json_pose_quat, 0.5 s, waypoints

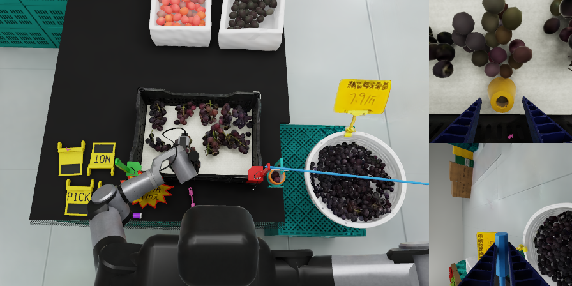R 258 -790 342, 76 -42 -49, -54 1 -84, 17. L 393 95 62, 27 0 -96, 0 -100 0, 59. Camera 79 -8 1394, 29 -1 -96, 1 -100 2
{"right": {"position": [0.258, -0.790, 0.342], "rotation": [0.198, -0.529, 0.683, -0.463], "gripper": 0.017}, "left": {"position": [0.393, 0.095, 0.062], "rotation": [0.001, -0.991, -0.001, -0.137], "gripper": 0.059}}

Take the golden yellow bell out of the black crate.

{"right": {"rotation": [0.198, -0.530, 0.683, -0.463], "gripper": 0.000}, "left": {"position": [0.394, 0.094, 0.049], "rotation": [0.002, -0.991, 0.000, -0.134], "gripper": 0.060}}
